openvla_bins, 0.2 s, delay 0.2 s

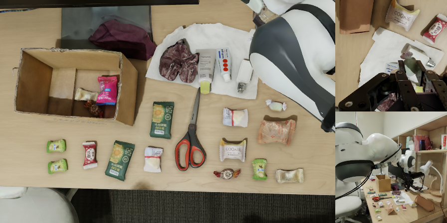R 198 -153 756, 6 15 99, 19 97 -16, 22. Camera 868, -15 -17 -97

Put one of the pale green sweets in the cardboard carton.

105 133 125 129 128 127 62
